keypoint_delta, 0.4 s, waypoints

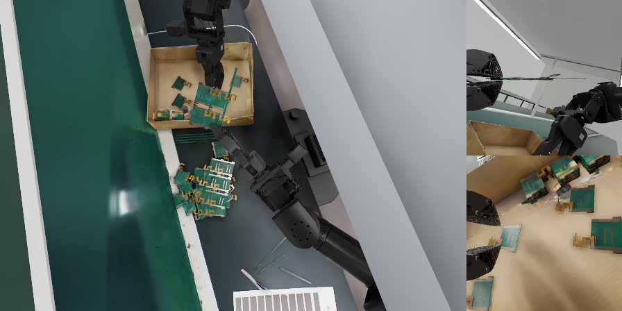R -57 710 377, 8 90 -43, 40 36 84, 27. L -47 538 183, -69 -21 69, 13 91 40, 3. Camera 766, 0 98 20, 100 0 0

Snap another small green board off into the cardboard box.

R499484499504504503508503512 L500500500500496498501504502
